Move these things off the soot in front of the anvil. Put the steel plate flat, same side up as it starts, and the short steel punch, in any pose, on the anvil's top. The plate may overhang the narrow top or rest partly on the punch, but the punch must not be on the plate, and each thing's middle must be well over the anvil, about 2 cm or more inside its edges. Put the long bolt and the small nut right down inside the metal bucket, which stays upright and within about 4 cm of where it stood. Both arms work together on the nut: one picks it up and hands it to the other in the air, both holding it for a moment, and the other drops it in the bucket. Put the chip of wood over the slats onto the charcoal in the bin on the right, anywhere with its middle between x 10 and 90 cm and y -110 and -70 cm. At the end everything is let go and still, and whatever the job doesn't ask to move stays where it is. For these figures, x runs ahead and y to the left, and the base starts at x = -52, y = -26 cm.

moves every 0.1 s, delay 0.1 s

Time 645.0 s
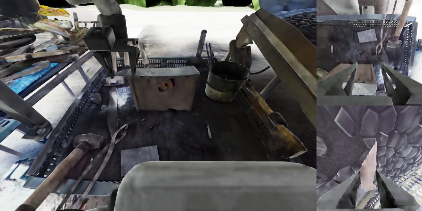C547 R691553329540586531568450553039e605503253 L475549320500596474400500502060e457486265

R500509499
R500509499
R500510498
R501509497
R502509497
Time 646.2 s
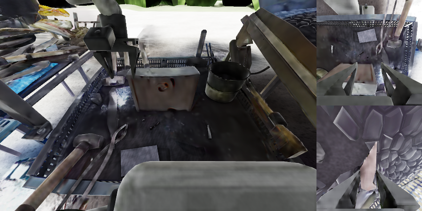C547 R691557330540586533568448552040e606503253 L475549320500596474400500502060e457486265

R501501498500500500527
R499504498498500500508
R499505498
R498505498
R499505498
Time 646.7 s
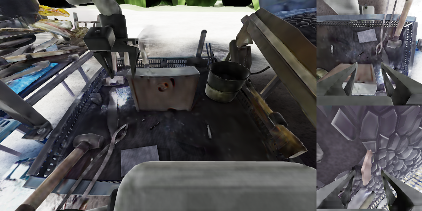C547 R692555331541585534568447551066e605502252 L475549320500596474400500502060e457486265

R499505498
R499505498
R499505497
R493482498
R487460500
R479449506500498500500
R473450512500496498500
R470465512498495498500
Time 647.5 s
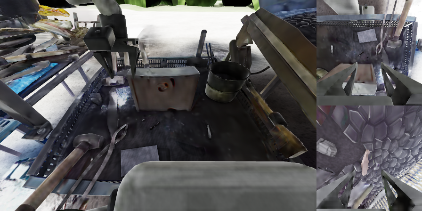C547 R685541331539586532567450554067e603499250 L475549320500596474400500502060e457486265

R468475514498494498500
R473482511498495498500
R473486510497495498500
R470490511497494497500
R465492515497492497500
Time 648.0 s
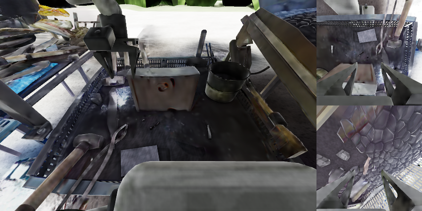C547 R670535337538587531560451563067e599495247 L475549320500596474400500502060e457486265

R478492510498495498500
R480493508498496498500
R474495509497495498500
R465494514496493498500
R476492511498495498500
